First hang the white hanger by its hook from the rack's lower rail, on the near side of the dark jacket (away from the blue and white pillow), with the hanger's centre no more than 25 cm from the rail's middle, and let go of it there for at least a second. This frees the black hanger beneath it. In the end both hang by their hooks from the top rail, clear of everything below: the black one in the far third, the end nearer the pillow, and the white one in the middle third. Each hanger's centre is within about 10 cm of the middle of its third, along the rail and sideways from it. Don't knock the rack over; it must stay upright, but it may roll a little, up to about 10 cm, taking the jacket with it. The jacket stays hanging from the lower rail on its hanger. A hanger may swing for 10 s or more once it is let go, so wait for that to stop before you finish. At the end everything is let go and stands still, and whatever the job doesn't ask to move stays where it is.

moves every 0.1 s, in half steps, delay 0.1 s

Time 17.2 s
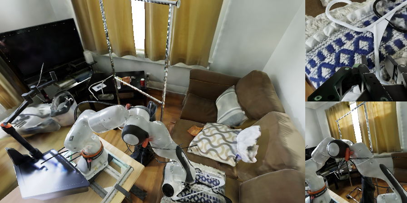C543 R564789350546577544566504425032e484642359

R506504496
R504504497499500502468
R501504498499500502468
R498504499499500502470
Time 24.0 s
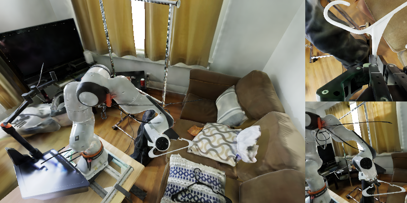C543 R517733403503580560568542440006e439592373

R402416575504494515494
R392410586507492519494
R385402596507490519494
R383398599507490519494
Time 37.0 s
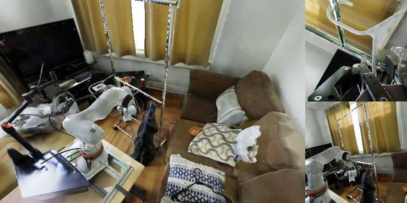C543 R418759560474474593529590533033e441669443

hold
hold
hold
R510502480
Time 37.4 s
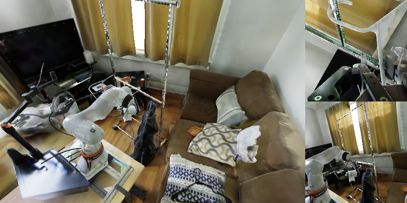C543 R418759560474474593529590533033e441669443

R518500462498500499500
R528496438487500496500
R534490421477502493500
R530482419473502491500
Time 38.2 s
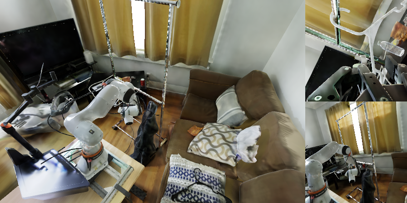C543 R425759544474493596532593515033e447651438

R536470406456508485500
R541476405460508487500
R542478407462510491500e484390446
R545480411464512492500e484400446
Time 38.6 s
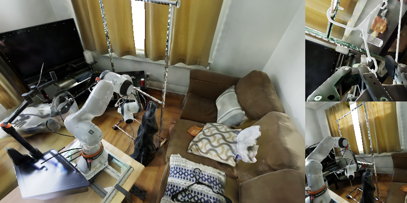C543 R430756530475515596540592496033e446632432

R548480414467512491500
R548478419469512492500
R547478421471512491500
R549476421473512491500
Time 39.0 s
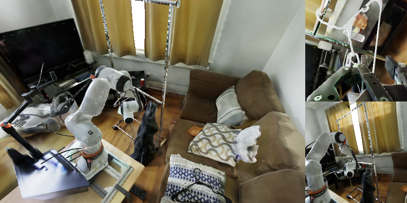C543 R437755516480532593545587480033e444619424

R550476424473512491500
R552476425473512491500
R552476425473512491500
R550474429476512491500
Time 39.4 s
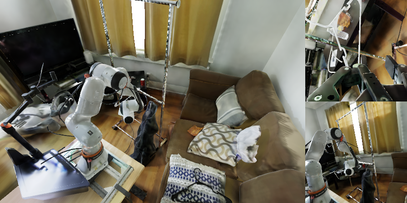C543 R444754503485546588548581466033e441610418

R550474429476512491500
R551474427476512491500
R552474429478510491500
R552476429479510492500
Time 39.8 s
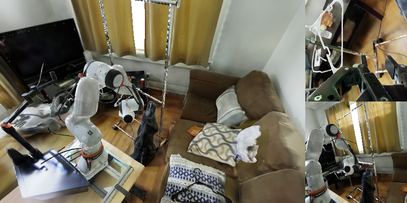C543 R451753490492558581551572453033e438604411

R554476430480510490500
R553478432480508490500
R554480433482508491500
R556480434482508491500
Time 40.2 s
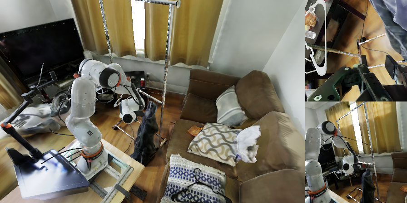C543 R458752476499567574552563443033e435599406

R558482435485508490500
R561482434485508490500
R561484434485508490500
R562486436486506489500
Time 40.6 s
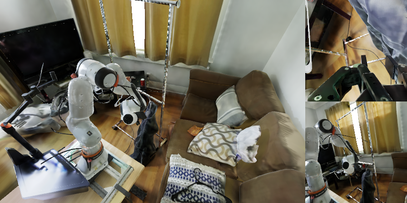C543 R465752464504574567552555435033e434596401

R563486437487506489500
R566488436488506488500
R566490436488506488500
R569490435489504486500
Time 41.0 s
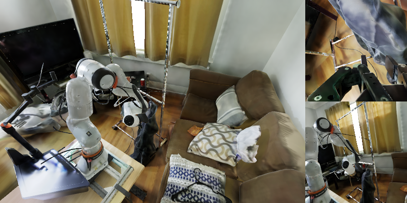C543 R473752452509579560552548429033e434595397

R571492436489504486500
R571492436491504487500
R573494435491504487500
R575494436491504487500
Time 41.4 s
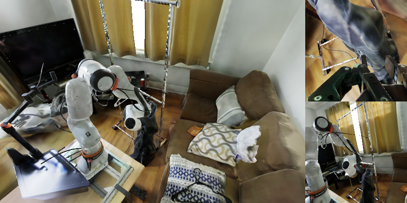C543 R481753440515582555551541425033e436594395

R575496436491504487500
R577498437491504487500
R578502435491504487500
R578504435491502487500
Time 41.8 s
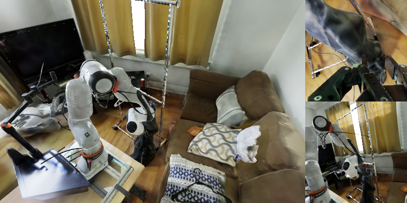C543 R489754428520584551551536421033e438594392

R580510434493502488500
R583514433493502488500
R586516437493502488500
R591520440495502487500
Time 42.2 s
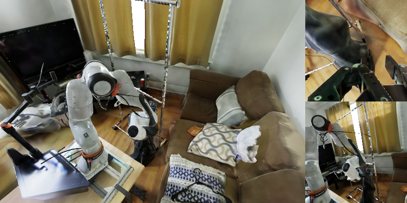C543 R496754416525585547550530419033e440595389

R593522440495502487500
R594524439495502487500
R595524437495502487500
R597526436497502488500
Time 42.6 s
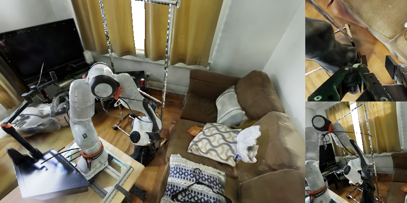C543 R505756405530584544549526417033e445597388

R597526438497502488500
R597526436497502488500
R596528433495502487500
R596528433494500488500
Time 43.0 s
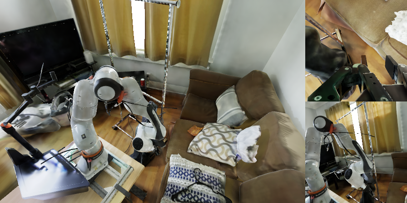C543 R515759393536583542547523415033e451600387

R597528431494500488500
R597528431494500488500
R597528431495500487500
R597530431495500487500
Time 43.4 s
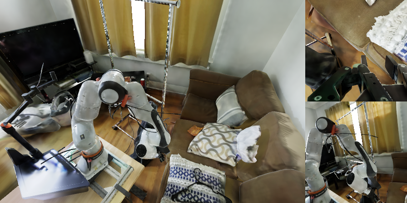C543 R523761383540583540546520413033e457604385

R596530429495500487500
R596530431494500488500
R596530429494500488500
R596530429494500488500
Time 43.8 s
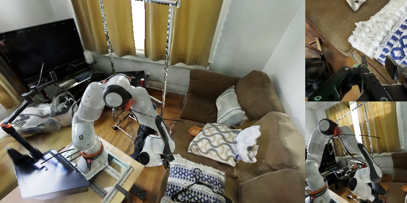C543 R532763372544581537544516412033e463608384

R596530431494500488500
R596532429494498488500
R596534429494498488500
R596534431494498488500
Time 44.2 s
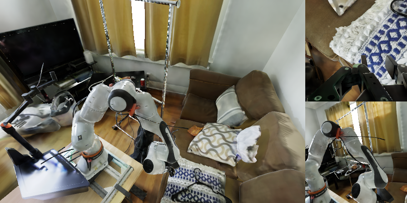C543 R541765361549580535543513410033e468614381

R596540431496498489500
R596542433496498489500
R596546435495498491500
R595550441497496492500
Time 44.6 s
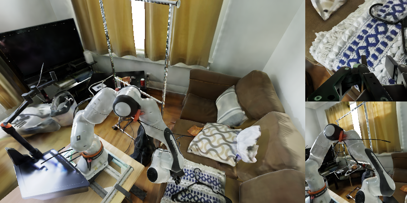C543 R550769350553578532541510409033e474621378

R589552449496496494500
R582550459498496495500
R575546469e536570475
R566540478
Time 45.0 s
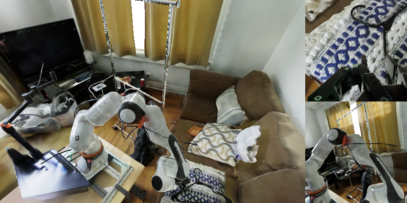C543 R558773341555578531541507409033e479629375

R560534487
R554530493
R549528499
R547528503
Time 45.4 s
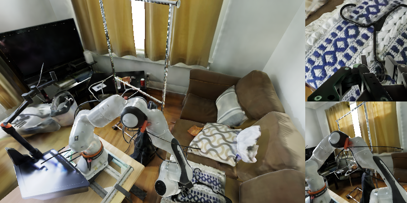C543 R562776336555578530542506409033e482634373

R545528504
R544528506
R542526505
R539522507
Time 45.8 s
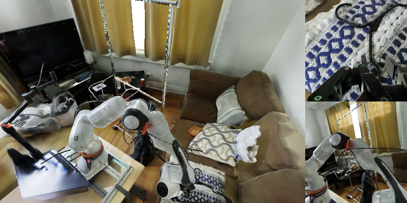C543 R564778334555578530542506409033e483636372

R535520510
R533516514
R530514517
R530514517
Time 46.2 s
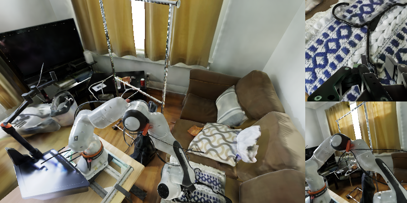C543 R565779333555578530542506409033e483638372

R530514517
R526512515
R518510509
R510506503
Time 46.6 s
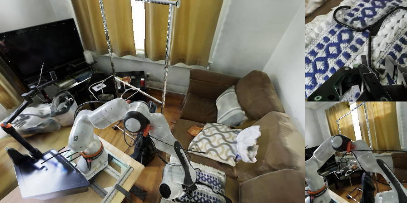C543 R568780336555577532543507410033e484639371

hold
hold
R498496499
R497496501
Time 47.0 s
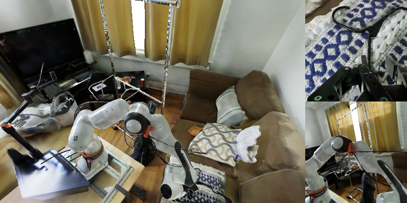C543 R569781335555577532543507410033e484641371

R496496503
R496496503
R496496503
R496496503
R496496503
R496496503
R502512505
R506526510
R510542511
R515556510
R522564506498504499500
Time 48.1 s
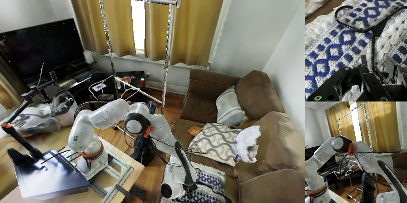C543 R569783338554577533544508410033e485642371

R526568501
R525554494496506498500
R521540488496506498500
R519524485496506498500
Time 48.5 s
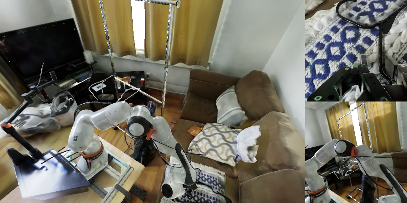C543 R570790340554577534544509411033e486647371

R517516484496506498500
R517514484496506498500
R514516485496506498500
R511516487496506498468
